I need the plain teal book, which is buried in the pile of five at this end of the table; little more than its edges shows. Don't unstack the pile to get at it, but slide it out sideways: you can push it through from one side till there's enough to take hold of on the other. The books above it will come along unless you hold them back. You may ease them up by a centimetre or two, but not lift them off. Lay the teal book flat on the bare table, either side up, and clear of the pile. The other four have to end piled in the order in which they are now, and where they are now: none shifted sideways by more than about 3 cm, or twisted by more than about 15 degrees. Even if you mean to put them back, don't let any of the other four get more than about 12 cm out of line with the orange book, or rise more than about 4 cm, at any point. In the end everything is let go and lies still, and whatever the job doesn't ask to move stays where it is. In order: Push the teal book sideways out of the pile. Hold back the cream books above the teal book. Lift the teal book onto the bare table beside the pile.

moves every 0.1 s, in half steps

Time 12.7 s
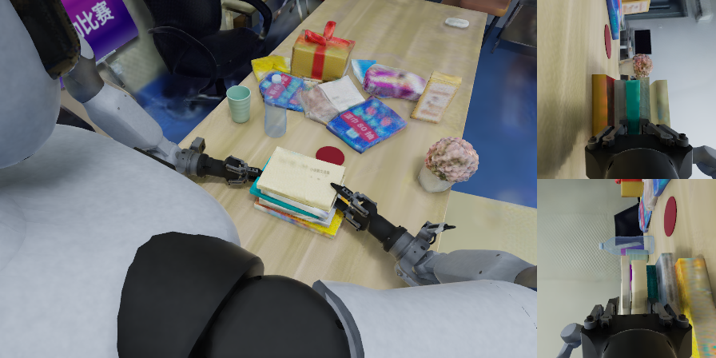C553 R542654359433502574502600499043e589572265 L505662375598502481502400499017e393577390

R498478504504500507490 L495480503498500492490
R498480504505500504490 L495486503
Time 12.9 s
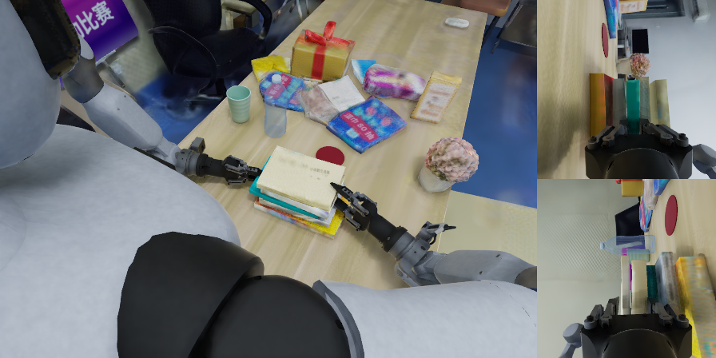C553 R542654359433501574500600499043e589572265 L505661374598501480501400500017e393577390

R499484505 L496492505
R500484507 L499494505
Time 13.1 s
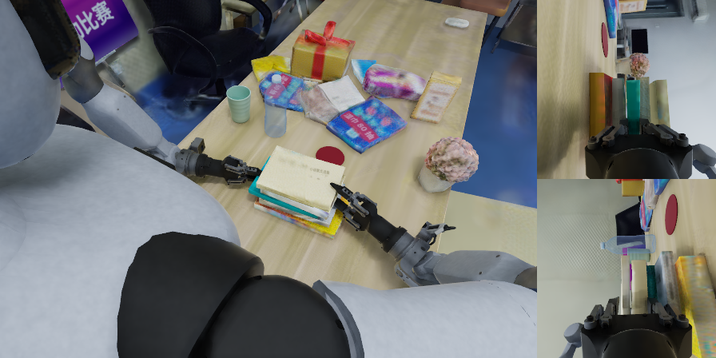C553 R542654358433501574500600499043e589572265 L505661374598500480500400500017e392577390

R501484506 L500492507
R500484507 L500492507
R500484507 L499494505
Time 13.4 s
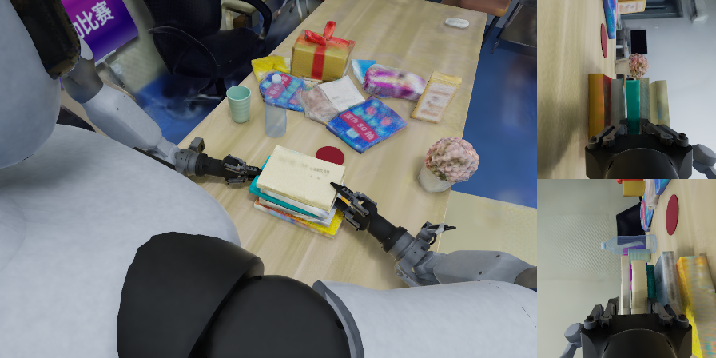C553 R542653359433500574500600500043e589572265 L505660375598500481500400500017e392577390

R500488504 L499496503
R500490504
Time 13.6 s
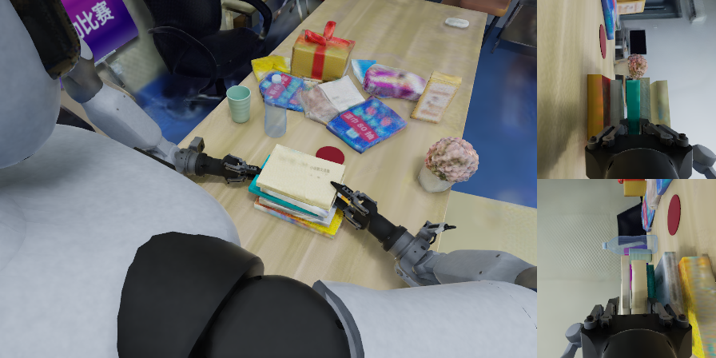C553 R542652359433500574500600500043e589572265 L505660375598499481499400500017e392577390

R500492504
R499494503
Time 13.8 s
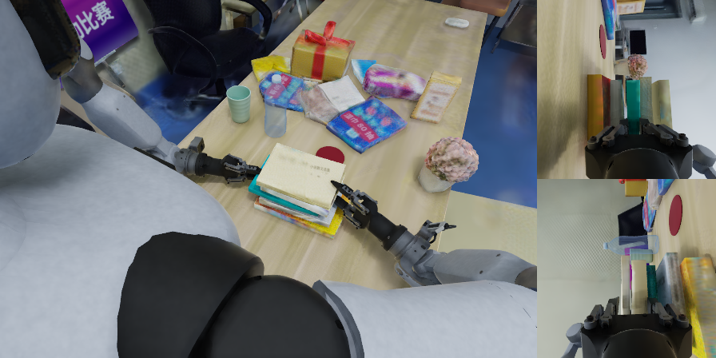C553 R542652359433499574500600501043e589572265 L505660375598499481499400500017e392577390

hold
hold
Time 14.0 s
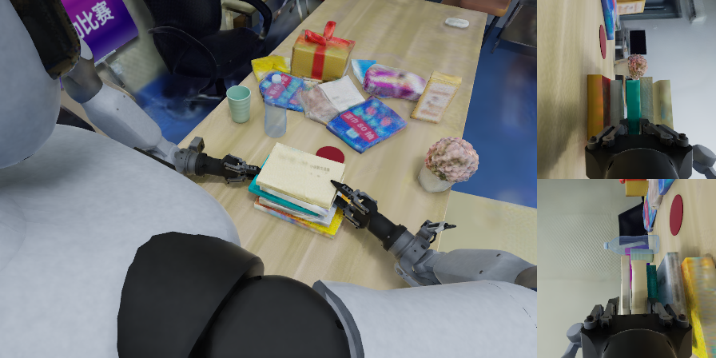C553 R541652359433499574500600501043e589572265 L504660375598499481499400500017e392577390

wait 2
L475500517500498500490e481498495
L406500557501492497490e431496480
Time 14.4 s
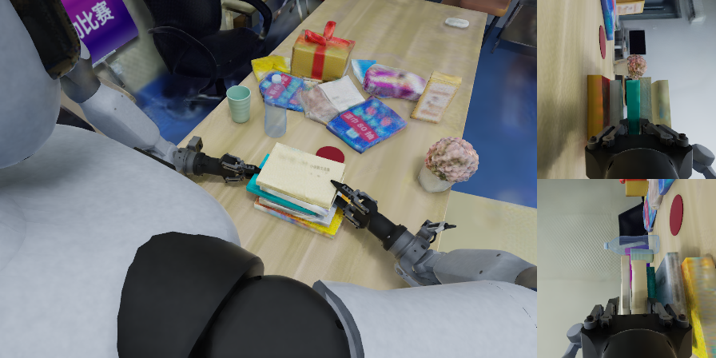C553 R541651359433499574500600501043e589572265 L500659377598498481498400500017e388577389

L321502597503484498490e378492458
L264508607501478502490e353486438
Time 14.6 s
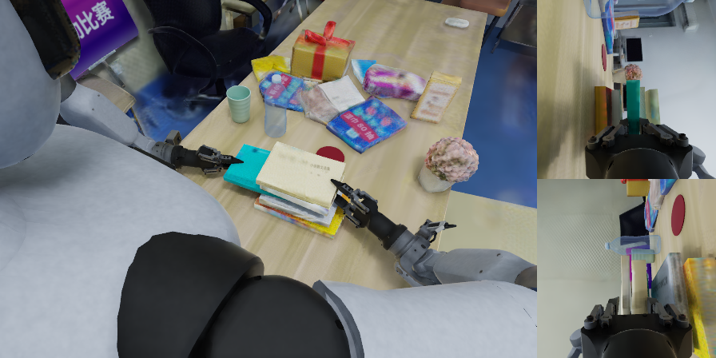C553 R541651359433498574499600502043e589572265 L481659387599497487497400500017e376576384

R502504499 L269506584499480505490e367482431
R502504499 L337506546499486505490e414486448
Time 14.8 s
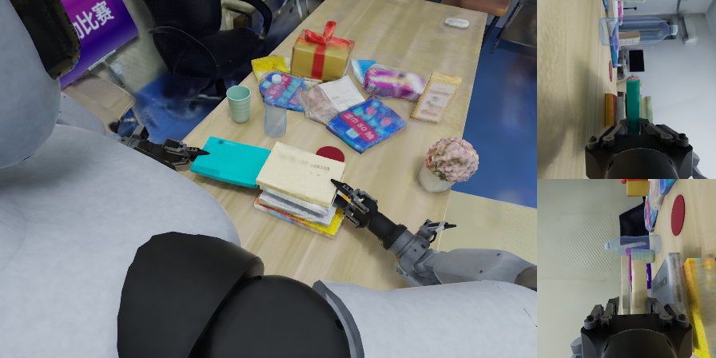C553 R542651359433499574500600501043e589572265 L459659394600499493499400500017e364574378

R502504499 L430502520501494502490e465496476
L489500504
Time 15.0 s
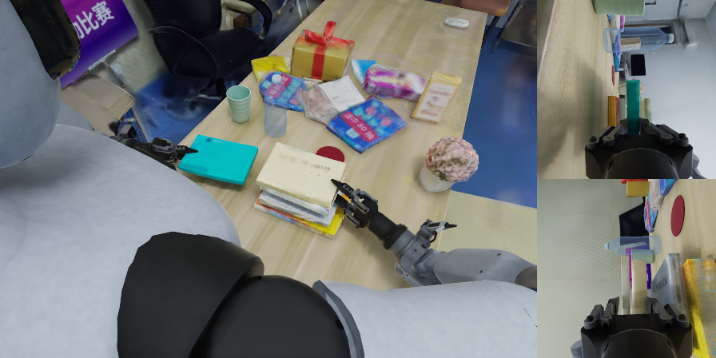C553 R542651360433499574500600501043e589572265 L454659395600500494500400500017e360573376

hold
hold
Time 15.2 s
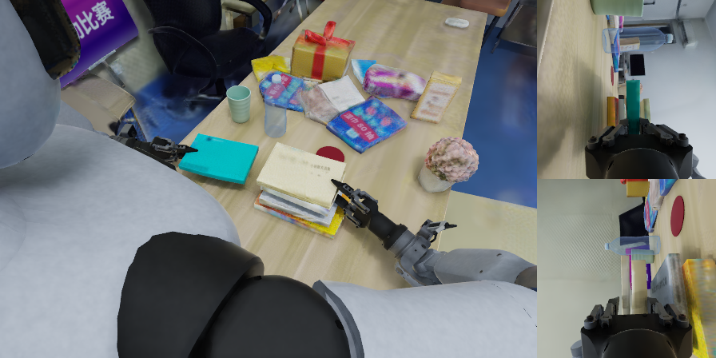C553 R542651359433499574500600501043e589572265 L454659395600499494499400500017e360574376

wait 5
R503510498497500495490 L492510502501500506490
R507518496495500491490 L485518506504500511490
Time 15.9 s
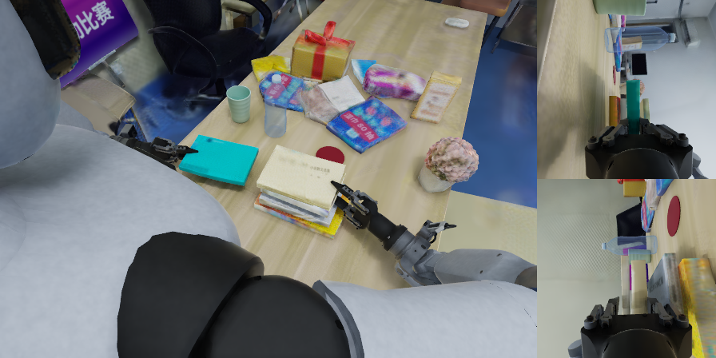C553 R542653359433502574502600499043e589572265 L453661396600502494502400499017e360573376

R509520495496500489490 L480520509506498515490
R508518498497500488490 L481520507505498513490e503478505
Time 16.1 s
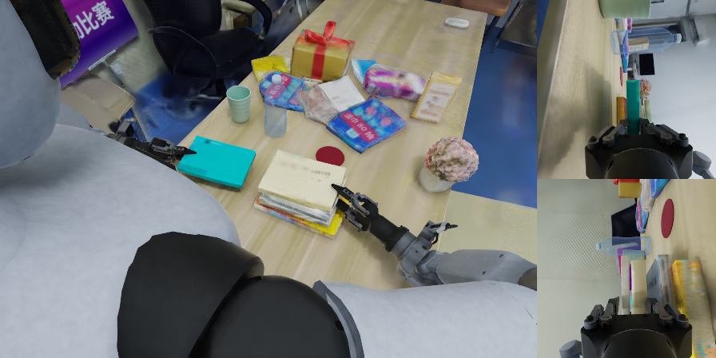C553 R543656359433506574506600498043e589571264 L451663397600507495507400497017e359572375

R501504502491500477516 L482518506507500512490e508478509
R498492504488500468516 L486520504506502515490
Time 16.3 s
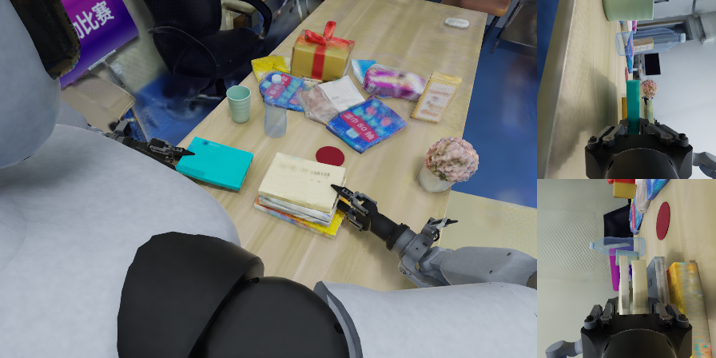C553 R543656359434515574515599494051e590567262 L450665397599512495512401495017e360570376

R493486504486498464528 L487520505506500515490
R486488504485498467518 L487518505505500513490
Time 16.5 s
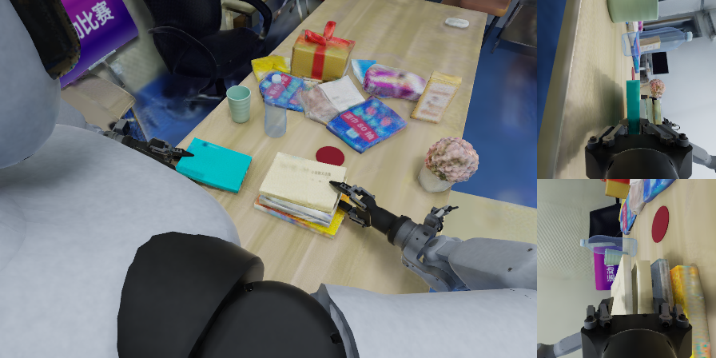C553 R543656360437527573527595488067e590560258 L448667398598517495517402493017e359568375

R485490506487500466519 L491514501510500522524
R487496505487500466510 L496508500514500531524e461448469
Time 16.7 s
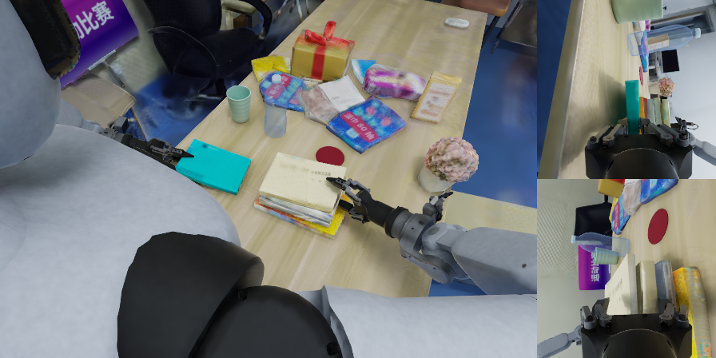C553 R542655360441538571539591483078e590555255 L448669398596527496526404489027e356565373

R501496497493498481506 L501508497514500531536e459452466
R516496491499498494500 L509506495513500527522
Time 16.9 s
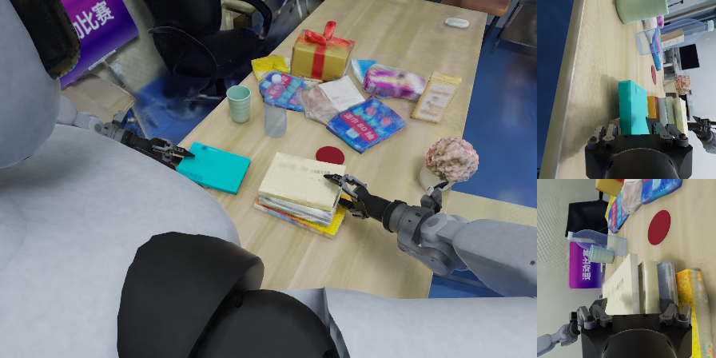C553 R541654360442542570543589483082e589552253 L448671398592538497537409484048e352560370

R524506486 L506506494509500520512
R528504488 L495500499502500508500
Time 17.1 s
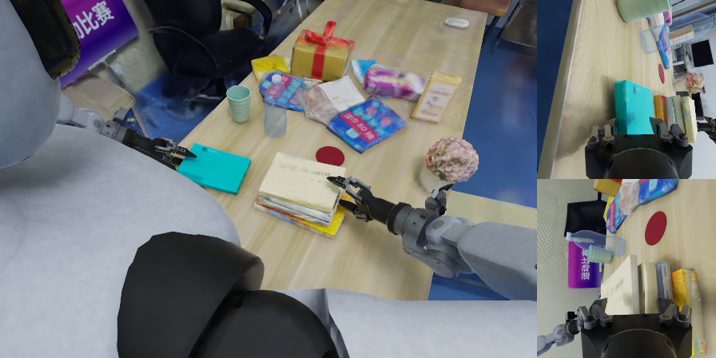C553 R543654359442542570543588482082e589552252 L448671398590543498542411481056e350559368

R528502488 L482500506
R529504490 L473504509
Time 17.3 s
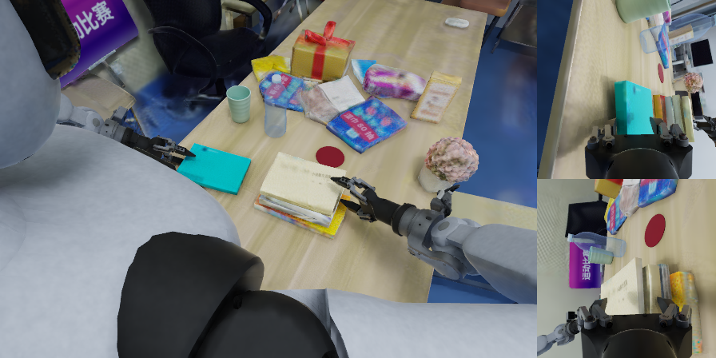C553 R546654358442542570543589483082e589552251 L447671398590543498542411482056e349559367

R524502490 L474504511
R522502487 L477502511
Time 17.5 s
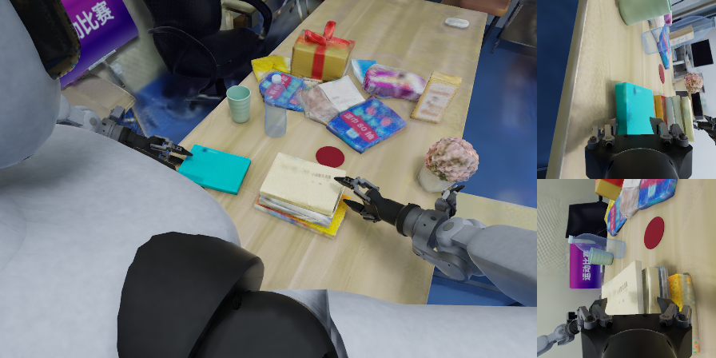C553 R547653358442542570543589483082e589552250 L445671399590543498542411482056e349559366

R521500488 L478502510
R519502489 L477504509
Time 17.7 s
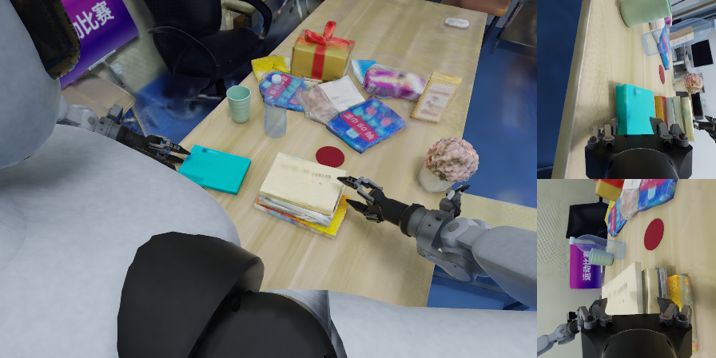C553 R549652357442542570543589483082e589551248 L443670400590543498542411482056e348559366

R517494490 L476498510
R517486490 L471494510
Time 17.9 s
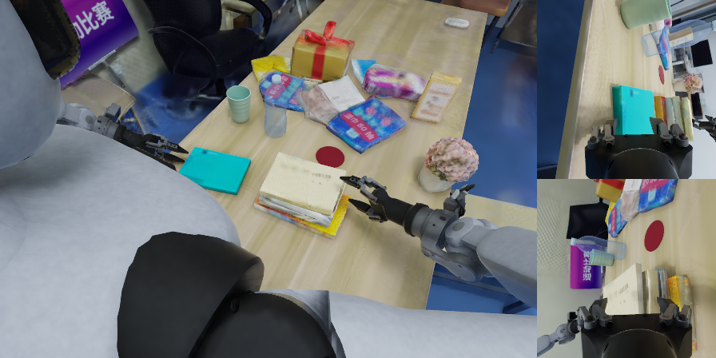C553 R550650357442542570543589483082e589551247 L441670401590543497542411482056e347559365

R514490492 L476494510
R508500493 L485496506
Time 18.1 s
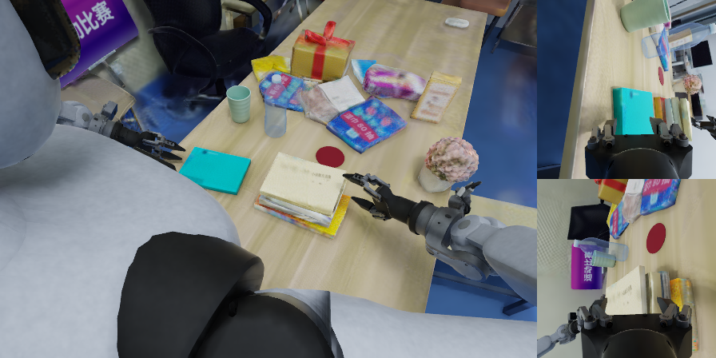C553 R551648357442542570543589483082e589550245 L440668402590543498542411482056e346559363

R505510493 L489498502
R503512494 L491496501
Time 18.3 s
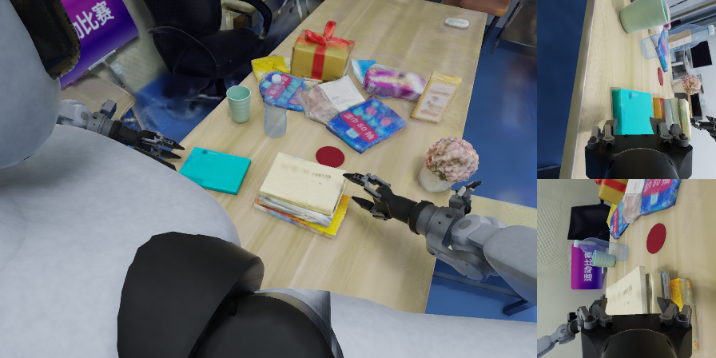C553 R551648357442542570543589483082e588550245 L439668402590543498542411482056e345559362

R503512494 L490498499
R503512494 L493496500
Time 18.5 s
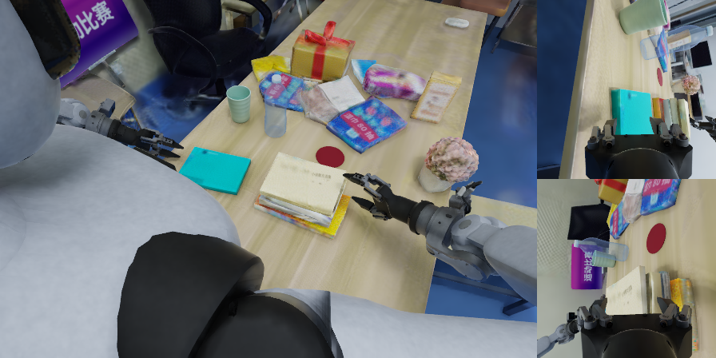C553 R551648357442542570543589483082e588550245 L439667402590543498542411482056e344559361

R503512494 L493498500
R503508494 L493496500
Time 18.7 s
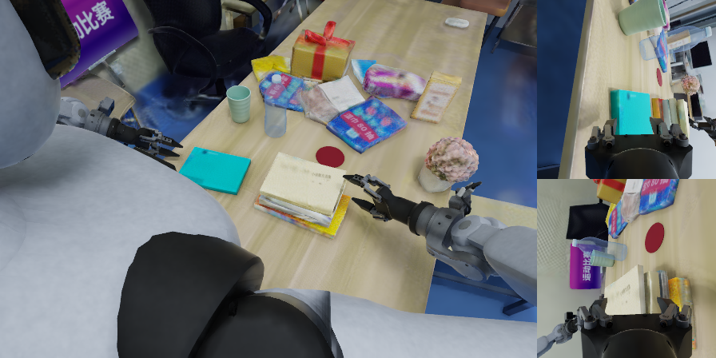C553 R551649356442543570544588482082e588550245 L438666403590543498542411481056e343559360

R502506496e500492507 L492500498
Re501492509 L495502499
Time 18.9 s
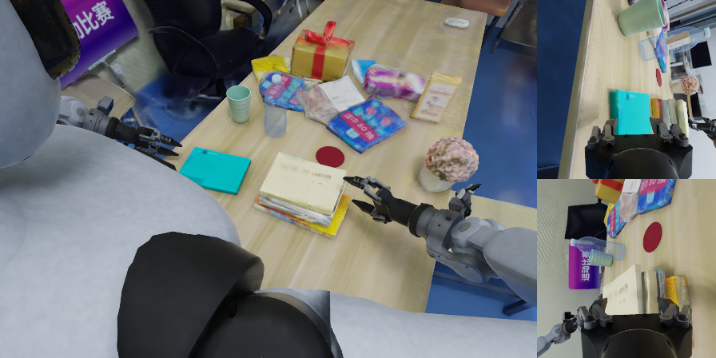C553 R551650355443543570544588482082e588550245 L438665403590543498542411481056e342559359

L496506498
L495506496
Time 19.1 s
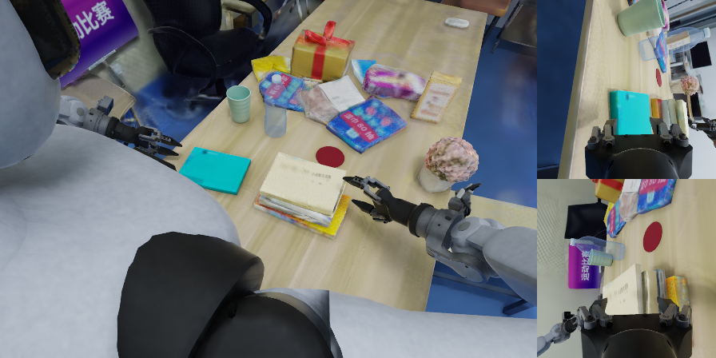C553 R551650356443543570544588482082e588549246 L438665403590543498542411481056e342559359

L495506496
L495506496
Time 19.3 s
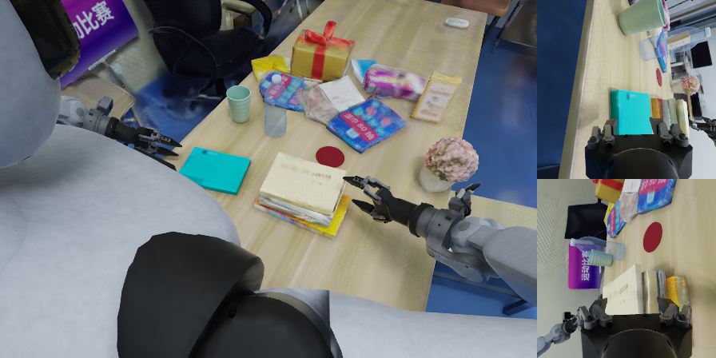C553 R551650356443543570544588482082e588549246 L438666403590543498542411482056e342559358

L498504497
hold
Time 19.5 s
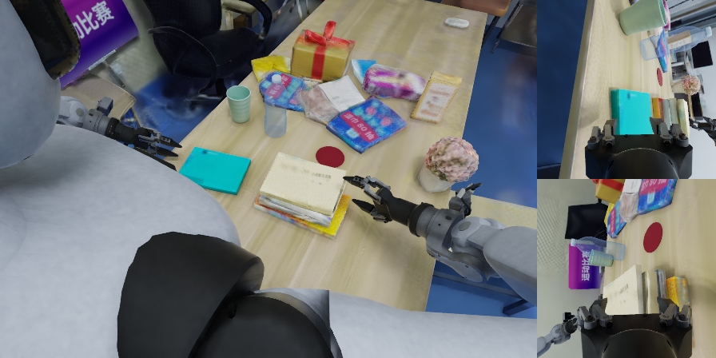C553 R551650356443543570544588482082e588549246 L438666402590543498542411482056e342559358

hold
hold
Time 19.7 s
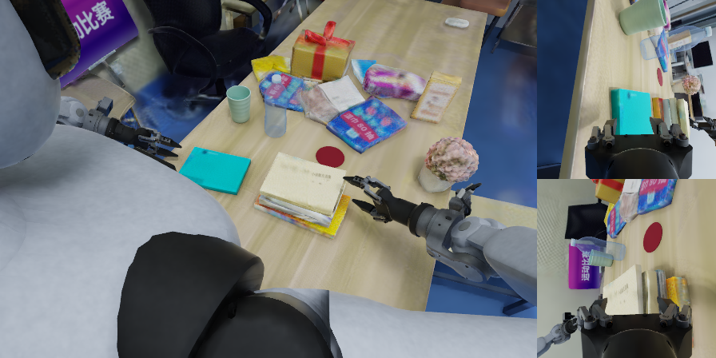C553 R551650356443543570544588482082e588549246 L437666402590544498542411482056e342559358

hold
hold
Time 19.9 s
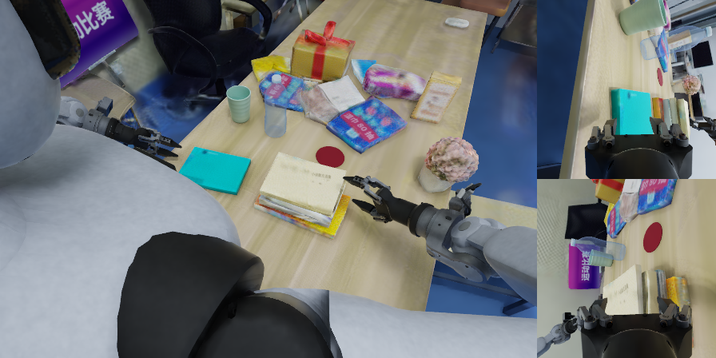C553 R551650356443543570544588482082e588549246 L437666402590544498543411482056e342559358

hold
hold
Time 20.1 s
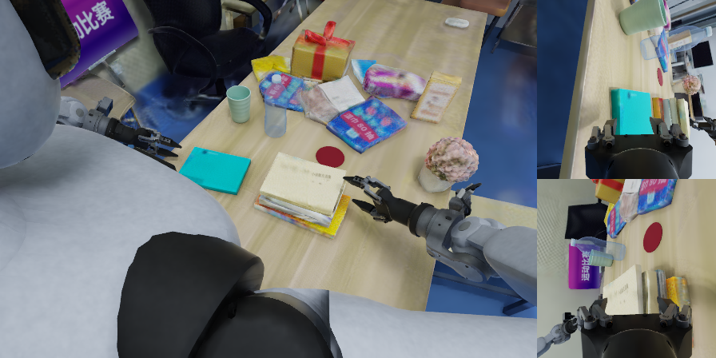C553 R551650356443543570544588482082e588549246 L437666402590544498543411482056e342559358

hold
hold
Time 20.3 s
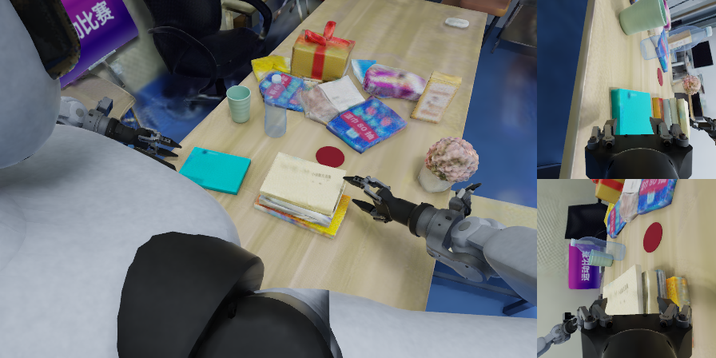C553 R551650356443543570544588482082e588549246 L437666402590544498543411482056e342559358

hold
hold
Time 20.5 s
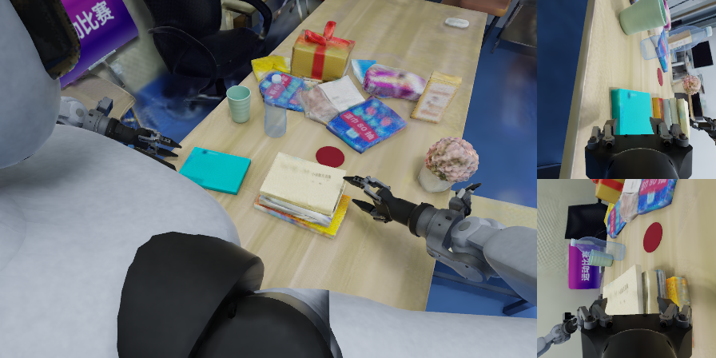C553 R551650356443543570544588482082e588549246 L437666402590544498543411482056e342559358

done
